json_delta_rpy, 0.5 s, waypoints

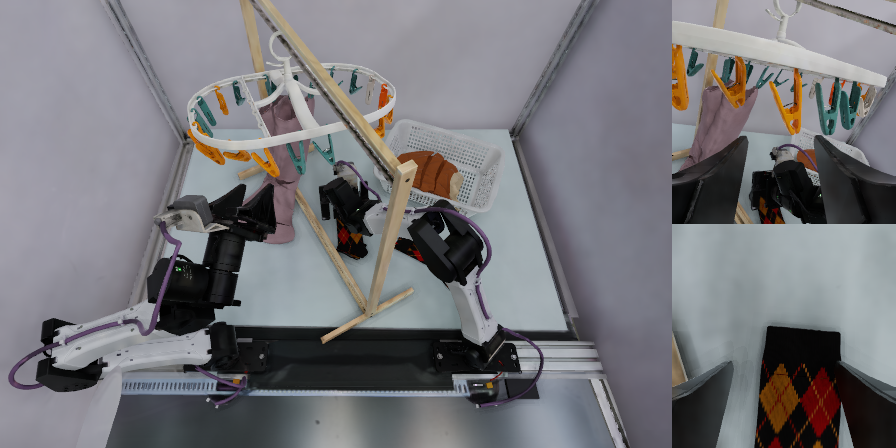R 434 18 41, 79 13 -60, 15 -99 -2, 84. L 192 175 451, 94 -15 32, -26 -90 34, 55. Camera -185 19 967, 51 2 -86, 1 -100 -2

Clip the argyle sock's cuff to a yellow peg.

{"right": {"position": {"x": 0.9, "y": -8.5, "z": 0.3}, "rotation": {"roll": -1.1, "pitch": 0.0, "yaw": -1.8}, "grip": 1.00}, "left": {"position": {"x": 0.0, "y": -0.1, "z": 0.1}, "rotation": {"roll": 0.1, "pitch": 0.0, "yaw": 0.0}, "grip": 0.64}}
